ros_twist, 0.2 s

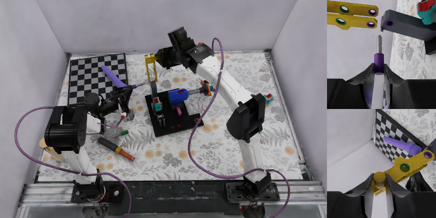R 479 53 273, 66 37 -65, -64 -17 -75, 17. L 412 185 145, 55 -83 -3, -26 -14 -95, 16. Camera -181 24 963, 51 2 -86, 0 -100 -2

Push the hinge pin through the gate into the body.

right_twist: {linear: {x: 0.000, y: 0.000, z: 0.000}, angular: {x: 0.00, y: 0.00, z: 0.00}}
right_gripper: {position: 0.001}
left_twist: {linear: {x: -0.002, y: 0.000, z: 0.000}, angular: {x: 0.02, y: -0.02, z: -0.03}}
left_gripper: {position: 0.000}
